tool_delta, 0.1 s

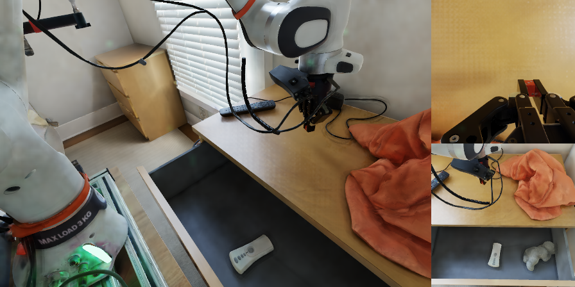R 213 378 508, -1 100 0, -20 0 98, 14. Camera 432, -10 61 78, 99 16 0

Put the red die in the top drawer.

R502500500500500500486
